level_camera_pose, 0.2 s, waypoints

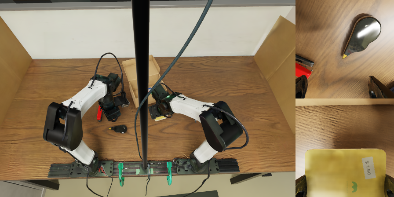R 71 840 472, -11 93 34, 95 0 31, 79. L -180 794 424, -2 100 -6, 54 -4 -84, 66. Camera 907, 1 83 55, 100 -1 0
R518710368489593534595500531079 L455699356498600494554496416066

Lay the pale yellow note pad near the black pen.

R533709371491591540598502517074 L459703351500600500529500404066
